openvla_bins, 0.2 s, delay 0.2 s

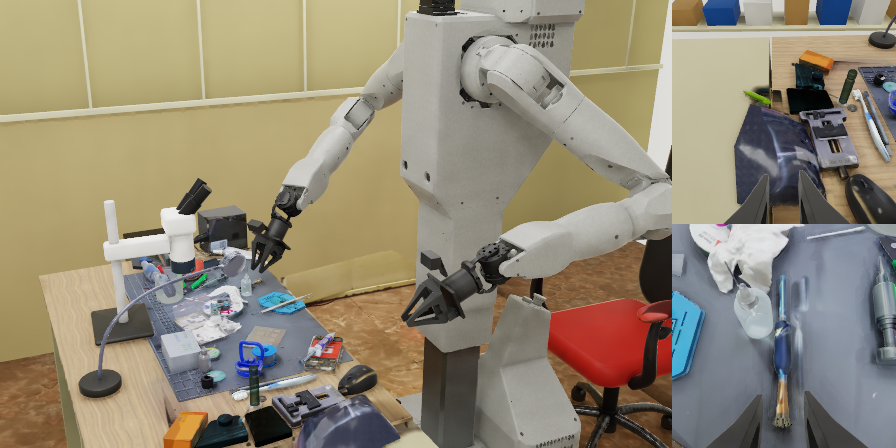R -219 122 2171, -42 87 -28, -81 -21 55, 25. L 144 185 1515, -84 51 -18, -38 -31 87, 18. Camera 908, 0 -94 -34

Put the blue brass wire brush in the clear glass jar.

119 142 123 128 128 128 75 128 128 128 128 128 128 49
